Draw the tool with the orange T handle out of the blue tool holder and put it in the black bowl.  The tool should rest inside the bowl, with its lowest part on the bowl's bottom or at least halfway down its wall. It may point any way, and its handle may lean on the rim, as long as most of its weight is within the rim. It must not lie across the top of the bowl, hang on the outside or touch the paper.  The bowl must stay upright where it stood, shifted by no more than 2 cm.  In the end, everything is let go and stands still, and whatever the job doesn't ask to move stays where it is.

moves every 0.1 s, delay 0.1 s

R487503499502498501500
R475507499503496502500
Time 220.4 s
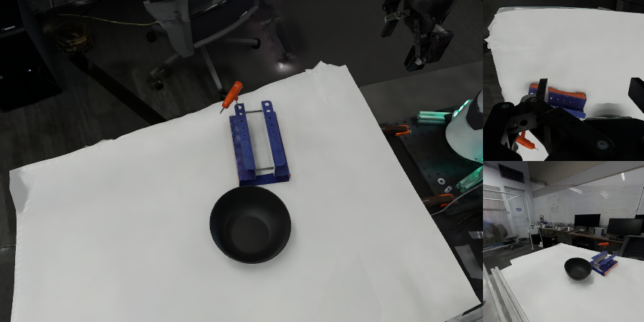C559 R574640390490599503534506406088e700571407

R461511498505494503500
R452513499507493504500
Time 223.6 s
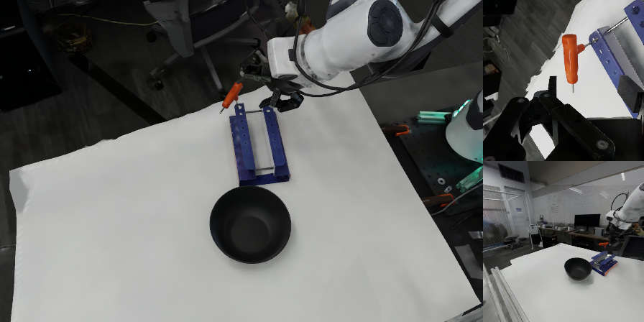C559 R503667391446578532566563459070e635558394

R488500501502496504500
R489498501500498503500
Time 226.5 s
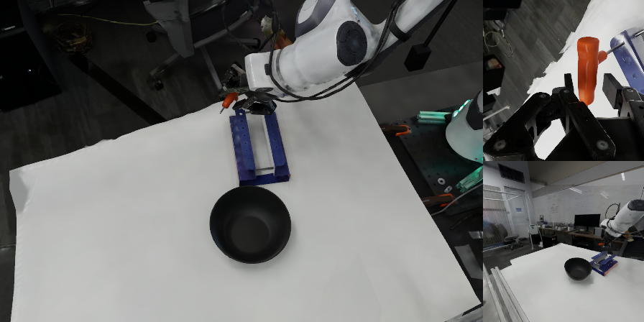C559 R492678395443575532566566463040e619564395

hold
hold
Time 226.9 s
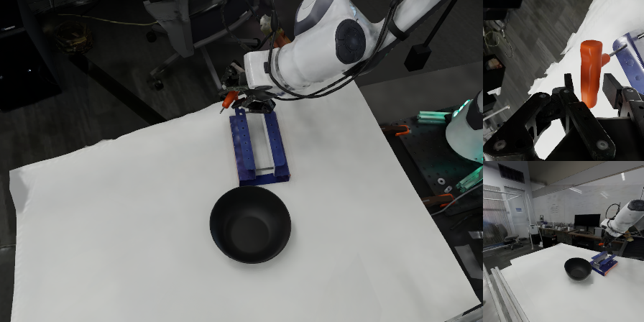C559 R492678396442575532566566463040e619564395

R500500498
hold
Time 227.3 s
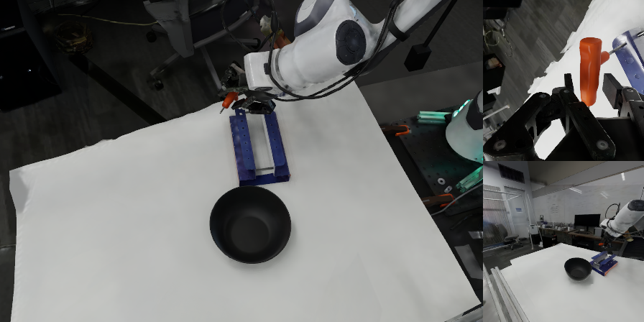C559 R492678396442575532566566463040e619564395

hold
R500500500500500500460
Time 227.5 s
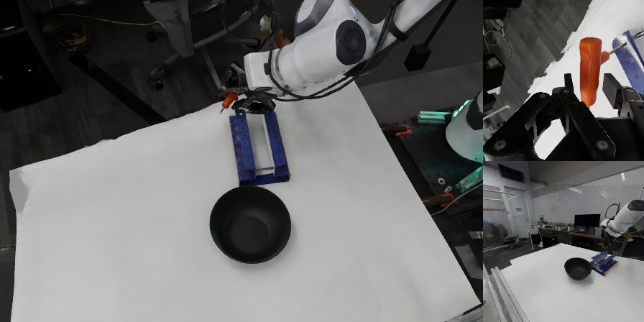C559 R492678396442575532566566463040e619564395

R500500500500500500460
R500500500500500500463
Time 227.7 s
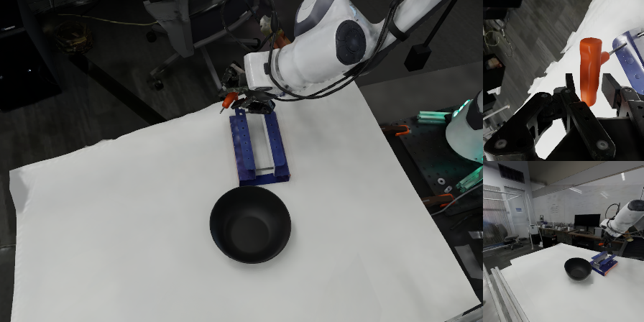C559 R492678396442575532566566463028e619564395

R500500500500500500472
R501500500500500500480
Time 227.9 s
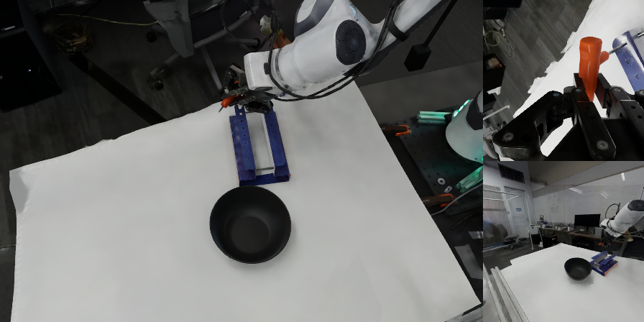C559 R492678396442575532566566463020e619564395

R501500500500500500480
R501500500500500500480
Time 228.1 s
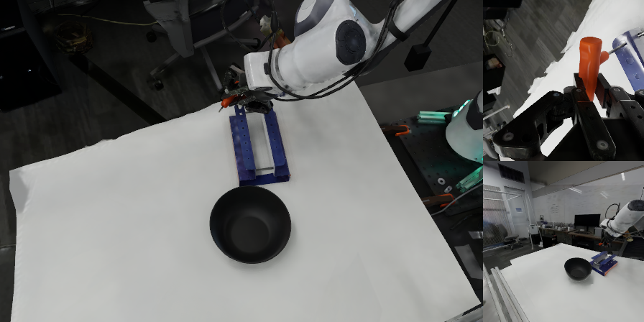C559 R492678396442575532566566463020e619564395

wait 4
R503498501499500503490
R506495502497500505490
R509493503496500507490
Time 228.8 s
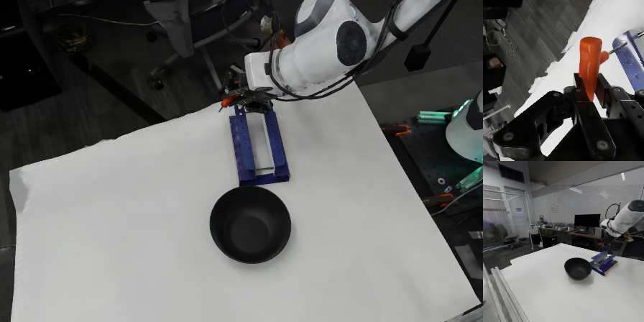C559 R492677396440574531564567463020e619564395

R512490504494500508490
R514488504495501507490
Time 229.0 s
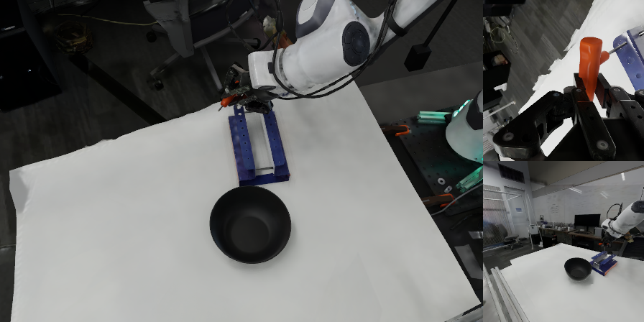C559 R492677396437572529562569462020e620564396

R514485504495501506490
R513482502497501504490
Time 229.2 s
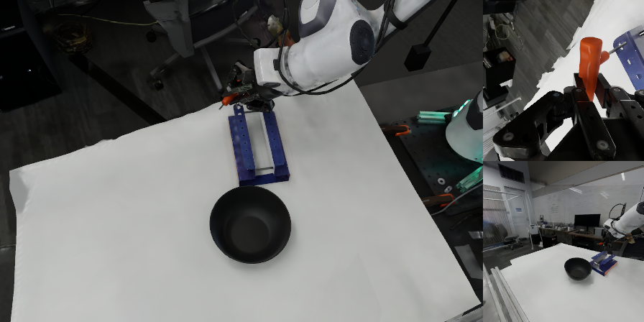C559 R492676397436571528560570461020e620563396

R512479501498500502490
R511477501
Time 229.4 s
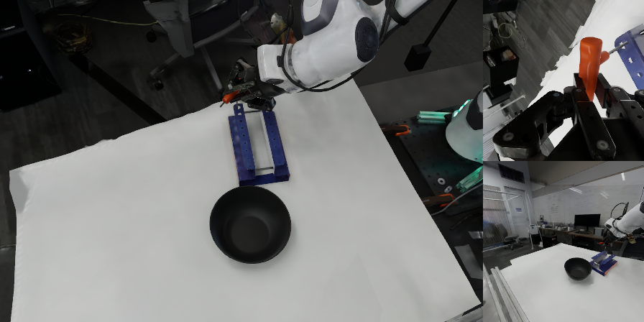C559 R493675397434570528558571459020e621563396

R511475502
R511472502
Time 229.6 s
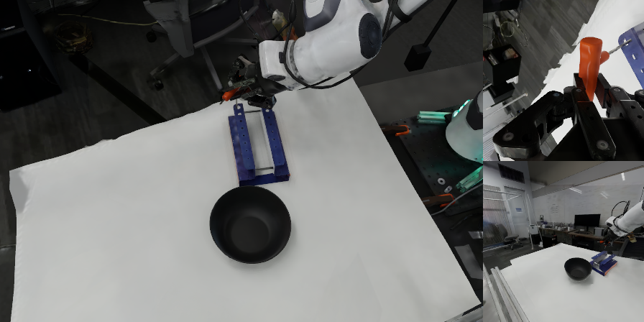C559 R493672397433569527557571459020e623562396

R511470502
R512465502
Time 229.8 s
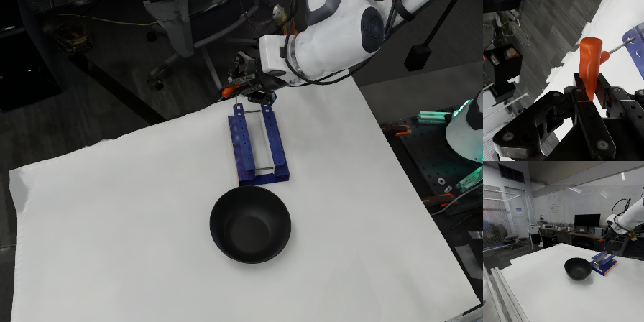C559 R492668397433569527557571459020e626561396

R512461502
R512455503
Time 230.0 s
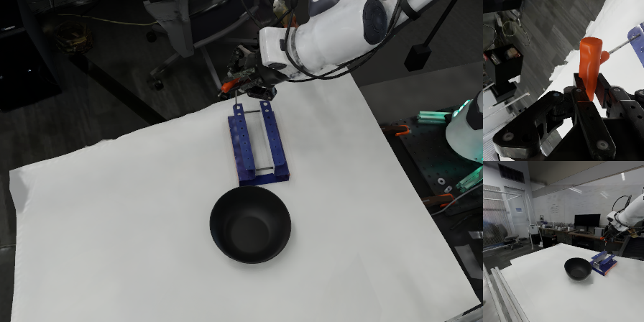C559 R492664397433569527557571458020e628560396

R513452503
R509459502497502495490
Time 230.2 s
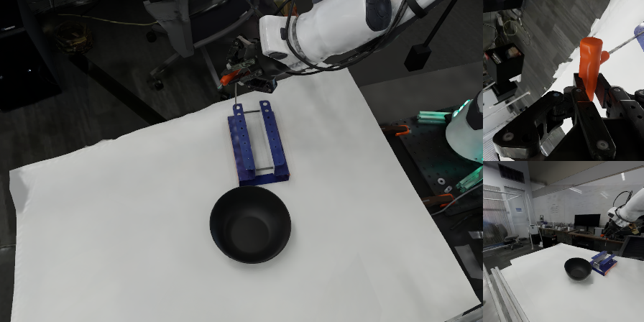C559 R492658397433569527557571458020e631559396

R506469501494504491490
R502482494490506486490
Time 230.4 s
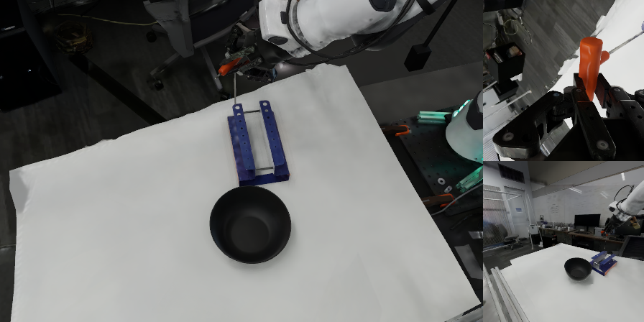C559 R492651397434571526557569456020e635558396

R499491486488507483490
R496497475486507481490
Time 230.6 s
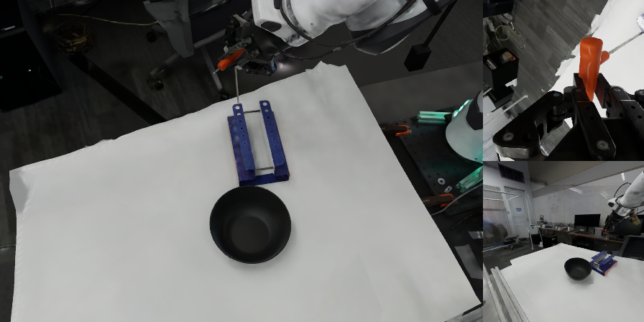C559 R492648396441578523559561447020e636558396

R493501467486506481490
R491508458485506480490
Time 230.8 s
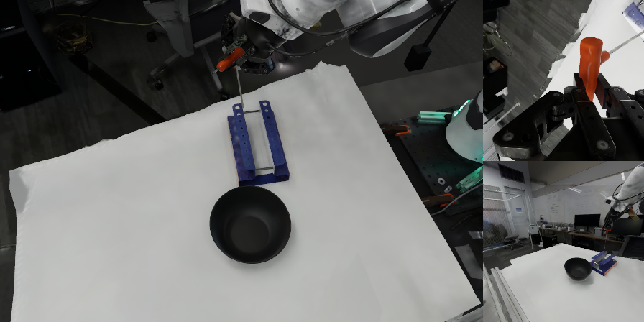C559 R491648393447582521561554442020e635558395

R490513453485506480490
R490517449484506481490
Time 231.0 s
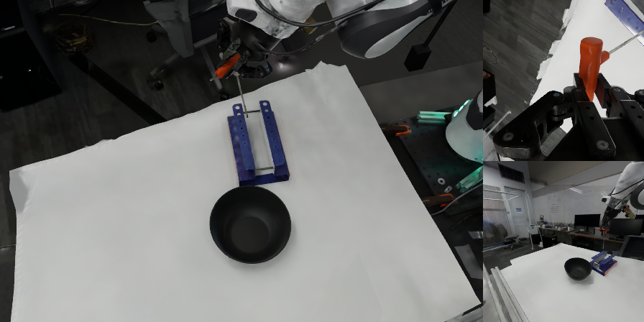C559 R491648388455588516563544435020e632559394

R490519448484505482490
R492516458488503485490
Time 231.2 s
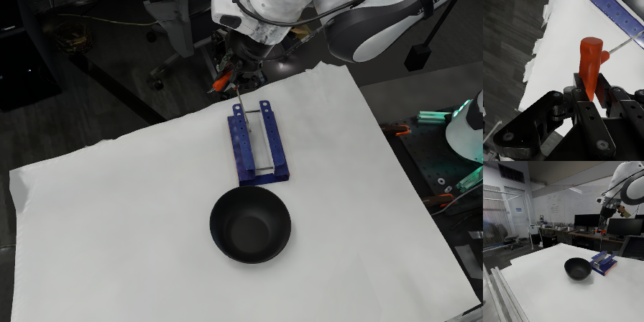C559 R490650381464592511563533430020e628560392

R494516459488503486490
R496517457487504486490
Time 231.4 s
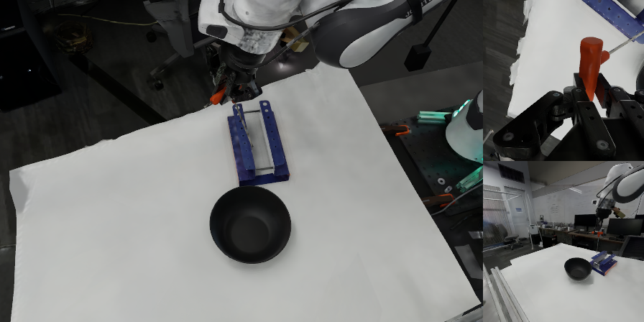C559 R489653375470595506563525426020e623562391

R498515458488503487490
R499516455487504486490
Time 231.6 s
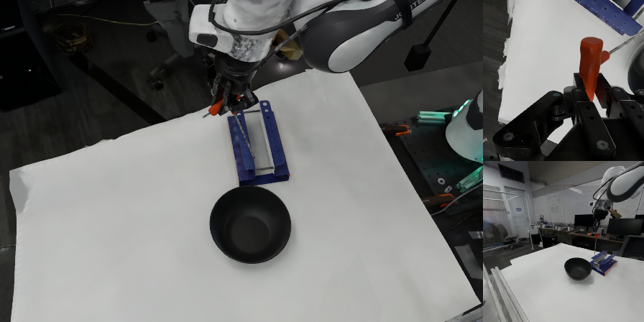C559 R488656370475597502562517423020e619564390

R500518452487504486490
R500517454487505486490
